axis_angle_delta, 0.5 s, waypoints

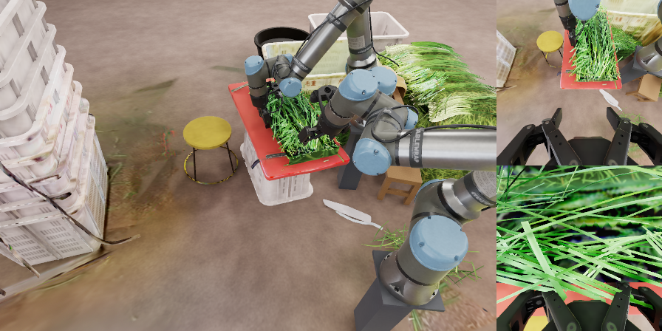R 454 -361 386, -19 -7 -98, -37 93 0, 88. L 268 17 623, 16 -40 -90, -93 -38 1, 88. Camera 406 787 1291, 8 -69 -72, -99 -11 0

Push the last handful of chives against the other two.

right position: 0.4 0.1 1.2; rotation: -0.82 0.57 -0.07 0.2
left position: 0.0 0.0 0.0; rotation: -0.98 -0.14 -0.15 0.1
